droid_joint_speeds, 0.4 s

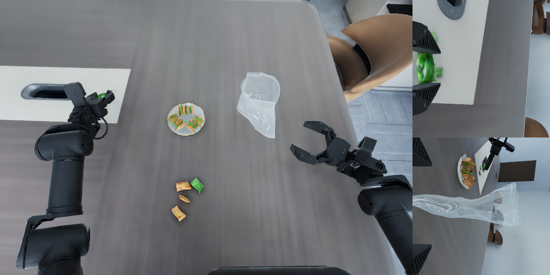R joints 9 -45 1 -89 -41 -9 52, 489 -268 95, 60 79 -16, 80 -60 0, 108. L joints -31 35 -5 -71 36 38 6, 698 476 60, 84 17 -52, 20 -98 0, 46. Camera 161 54 756, 43 -1 -90, -2 -100 0

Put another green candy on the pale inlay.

[0.00, 0.00, 0.00, 0.00, 0.00, 0.00, 0.00, 0.00, -0.03, -0.06, -0.06, 0.24, -0.08, -0.20, -0.06, 0.46]
